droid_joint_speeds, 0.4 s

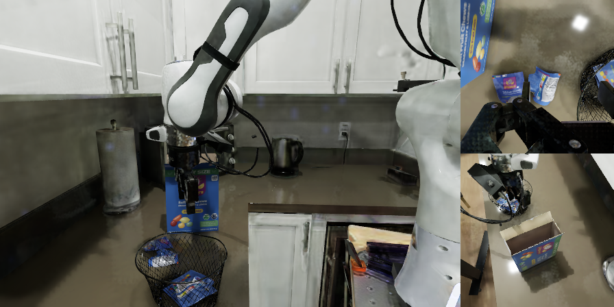R joints 34 16 -34 -132 6 149 -48, 540 -20 165, 4 -11 -99, -70 70 -11, 74. Camera 204 519 447, 36 -90 -23, -93 -37 0

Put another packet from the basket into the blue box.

[0.13, 0.81, -0.11, 0.51, -0.04, 0.06, 0.72, 0.16]
